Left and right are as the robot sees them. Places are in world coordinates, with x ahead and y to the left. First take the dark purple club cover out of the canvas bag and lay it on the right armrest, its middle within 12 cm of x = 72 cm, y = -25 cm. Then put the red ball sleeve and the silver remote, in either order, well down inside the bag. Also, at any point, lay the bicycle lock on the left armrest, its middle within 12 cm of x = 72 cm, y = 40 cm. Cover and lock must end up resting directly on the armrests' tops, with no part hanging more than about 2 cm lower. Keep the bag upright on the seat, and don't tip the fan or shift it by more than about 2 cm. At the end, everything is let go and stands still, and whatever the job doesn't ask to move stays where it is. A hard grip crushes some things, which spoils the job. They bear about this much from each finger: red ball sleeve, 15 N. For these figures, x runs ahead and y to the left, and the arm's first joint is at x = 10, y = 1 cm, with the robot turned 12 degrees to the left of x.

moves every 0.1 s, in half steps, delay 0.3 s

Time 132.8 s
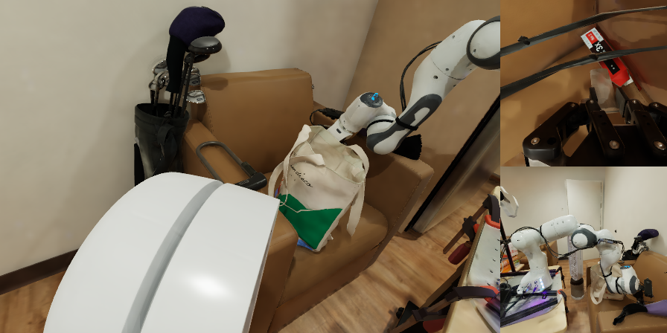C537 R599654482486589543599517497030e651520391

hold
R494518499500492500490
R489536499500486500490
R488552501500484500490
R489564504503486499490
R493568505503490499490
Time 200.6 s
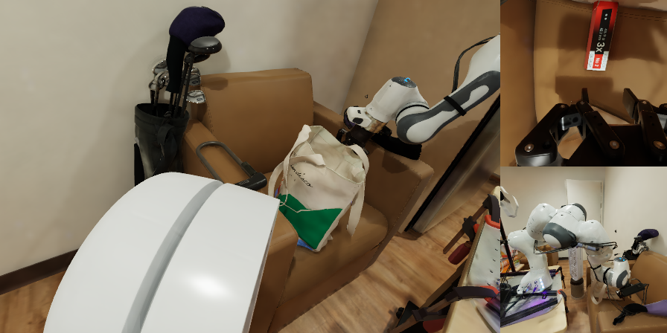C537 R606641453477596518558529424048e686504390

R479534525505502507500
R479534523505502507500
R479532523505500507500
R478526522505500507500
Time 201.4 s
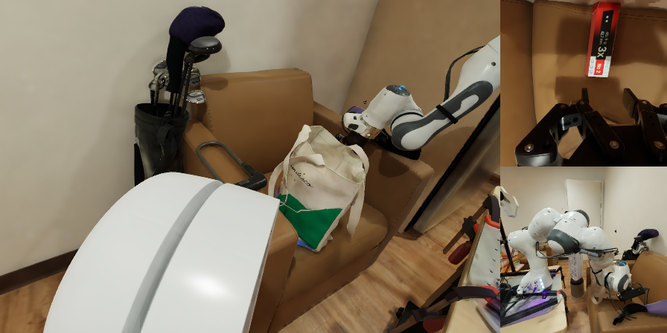C537 R606648455478595520556529422048e683509392

R481514515505498507500
R485516513504498506500
R489512508
R493506505
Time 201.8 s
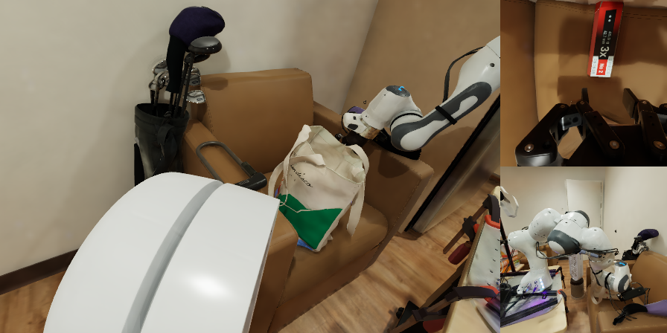C537 R605648456476595521555531423048e683510392

R497500505
R501496503
R502496501
R501496498
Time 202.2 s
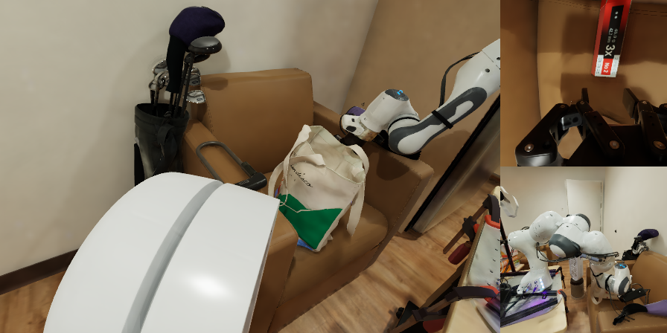C537 R603650457474594521555533423048e683513393

R502496496
R502496496
R502496496
R502496496
R502496496
R502496496
R502496496
R502496496
R502496496
R502496496
R502498496
R502498496
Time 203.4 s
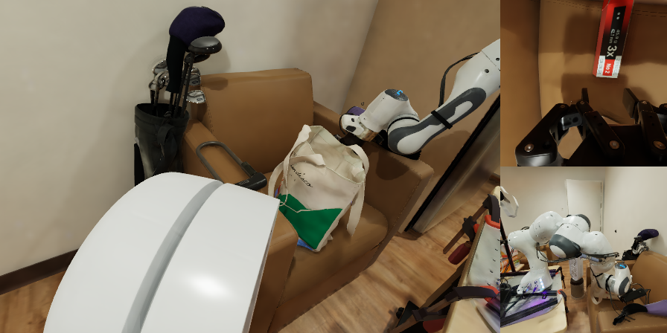C537 R603650458474594522555533423048e682514393

hold
hold
hold
hold
hold
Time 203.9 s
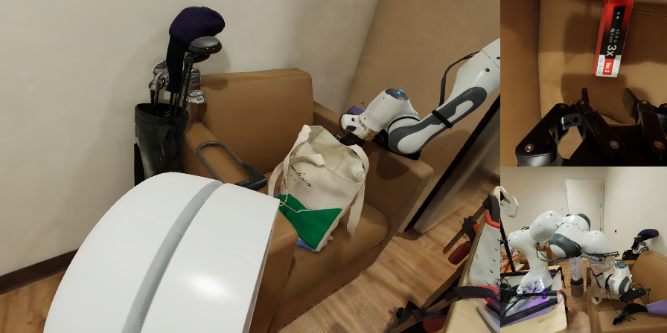C537 R603649457474594522555533424048e682513393

R503528504500504500500
R502554505501508498500
R499584511503512499500
R488604519506516501500
R480590521505512503500
R476588526506512505500
R477582529506512505500
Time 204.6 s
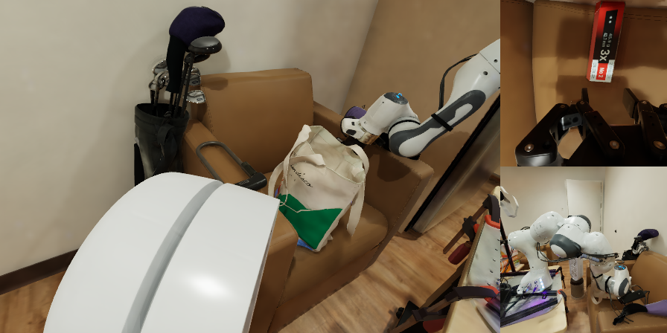C537 R606654456477595522554532422048e681515393

R481576529506512505500
R482570527506510505500
R481564524506508505500
R482558522506508505500
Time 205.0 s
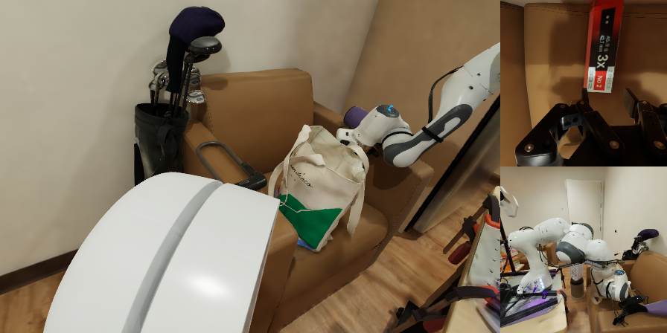C537 R605665457479595524551532420048e676524394

R482552518506506505500
R484542514504506504500e466546496
R486538515504506504500e464542496
R487538513504506504500
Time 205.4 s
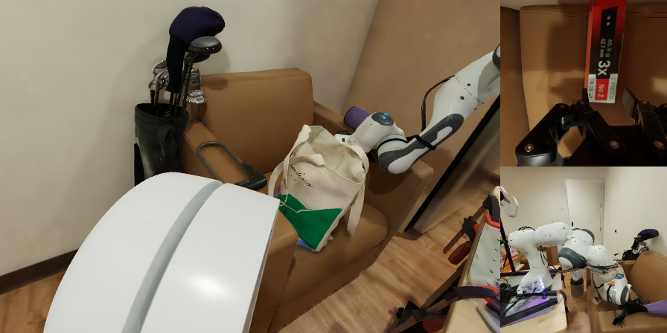C537 R604671459479594526549533419048e673530394

R485538513503506504500
R483540512503506504500
R485536508502506505500
R487532507500506504500
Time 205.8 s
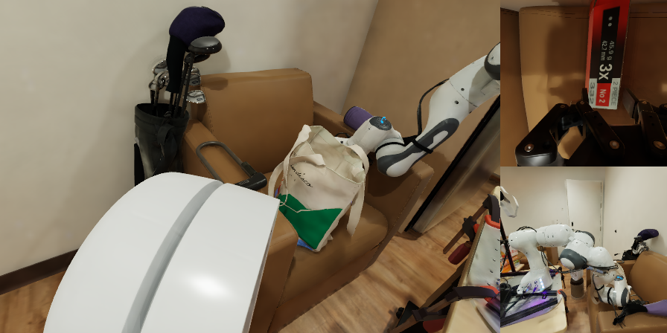C537 R604674460479594528549535420048e671533394

R490526506500506504500
R490522506500506504500
R489522504500504504500
R489522504500504504500
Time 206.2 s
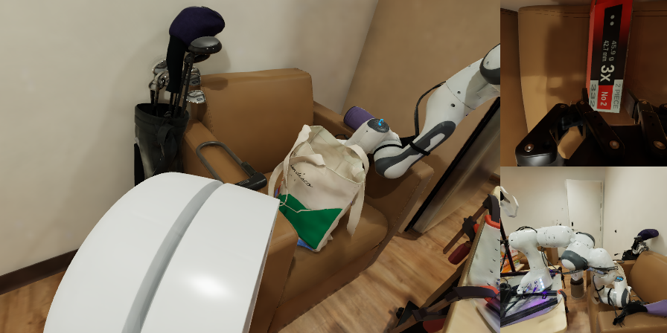C537 R603676461480594528548535420048e669535393

R490520502
R493516501
R496508503
R498502504
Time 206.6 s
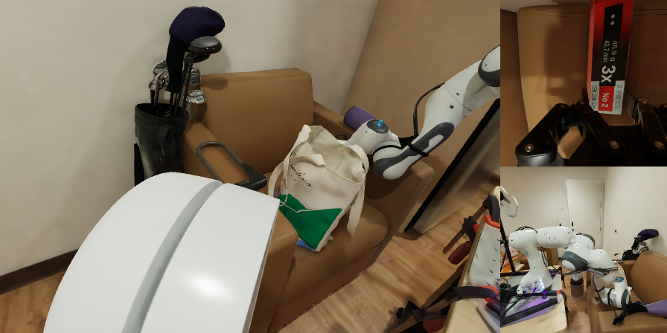C537 R603677461479594529547535419048e669536393

R501496503
R502496501
R503496499
R502496496
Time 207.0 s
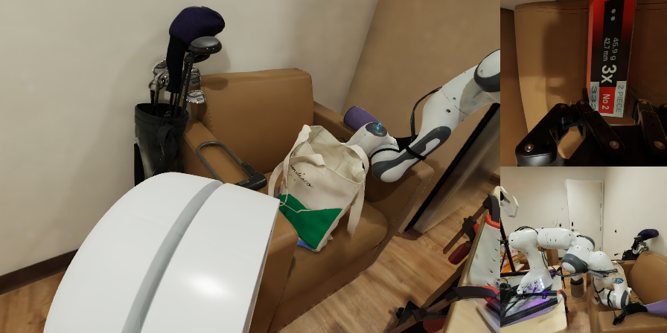C537 R602679461478593529546536419048e668539393

R502496496
R502496496
R502496496
R502496496
R502496496
R502496496
R502496496
R502496496
R502496496
R501498498
R501498498
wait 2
